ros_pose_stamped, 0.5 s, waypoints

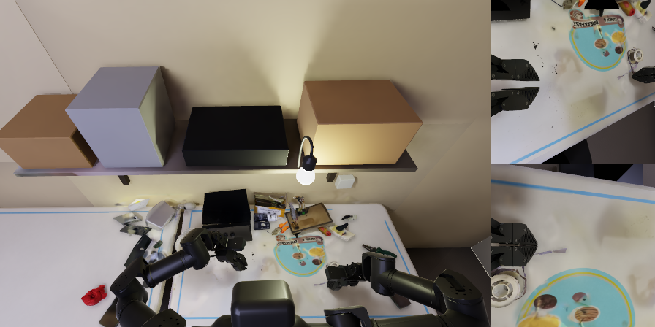R 250 -367 34, 0 24 -97, 100 1 1, 1. L 329 39 112, -13 -49 -86, -97 26 0, 11. Camera -59 29 1256, 67 -2 -75, -4 -100 -1
right_pose: {position: {x: 0.2504, y: -0.3669, z: 0.0339}, orientation: {x: -0.700, y: -0.705, z: -0.086, w: 0.082}}
right_gripper: {position: 0.0014}
left_pose: {position: {x: 0.3292, y: 0.0387, z: 0.1118}, orientation: {x: 0.587, y: -0.766, z: 0.160, w: 0.206}}
left_gripper: {position: 0.0107}

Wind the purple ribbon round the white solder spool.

right_pose: {position: {x: 0.2309, y: -0.4229, z: 0.0344}, orientation: {x: -0.699, y: -0.705, z: -0.086, w: 0.083}}
right_gripper: {position: 0.0000}
left_gripper: {position: 0.0120}
